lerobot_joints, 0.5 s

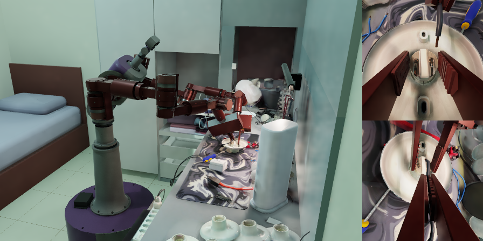R joints 42 61 -9 -85 89 45 -32, 732 -107 99, 38 48 -79, 92 -11 37, 1. L joints -23 98 -30 -28 83 -72 -108, 751 -63 57, -8 -71 -70, -99 11 0, 33. Base. Camera 618 -1658 754, -9 93 -34, 99 10 0
{"right_j1.pos": 41.9, "right_j2.pos": 61.3, "right_j3.pos": -8.8, "right_j4.pos": -84.6, "right_j5.pos": 89.1, "right_j6.pos": 44.8, "right_j7.pos": -32.1, "right_grip.pos": 1, "left_j1.pos": -23.1, "left_j2.pos": 97.8, "left_j3.pos": -29.6, "left_j4.pos": -28.0, "left_j5.pos": 83.0, "left_j6.pos": -71.6, "left_j7.pos": -107.7, "left_grip.pos": 36, "forward.pos": 0.0, "left.pos": 0.0, "turn_left.pos": 0.0}

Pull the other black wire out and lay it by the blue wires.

{"right_j1.pos": 44.2, "right_j2.pos": 60.0, "right_j3.pos": -7.7, "right_j4.pos": -85.6, "right_j5.pos": 91.2, "right_j6.pos": 47.1, "right_j7.pos": -32.9, "right_grip.pos": 0, "left_j1.pos": -23.1, "left_j2.pos": 97.4, "left_j3.pos": -29.6, "left_j4.pos": -27.9, "left_j5.pos": 83.0, "left_j6.pos": -71.8, "left_j7.pos": -107.5, "left_grip.pos": 0, "forward.pos": 0.0, "left.pos": 0.0, "turn_left.pos": 0.0}
